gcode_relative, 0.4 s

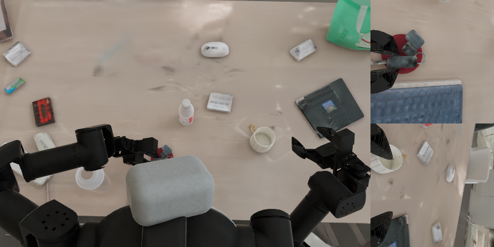R 383 -442 200, 75 32 -58, 39 -92 0, 92. L 309 79 34, 1 -50 -86, -100 0 0, 21. Camera 11 -37 1274, 34 0 -94, 2 -100 0

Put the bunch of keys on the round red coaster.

T2 G91 G1 X0.0 Y0.1 Z-11.3 A0.1 B0.2 C0.0 S0.0
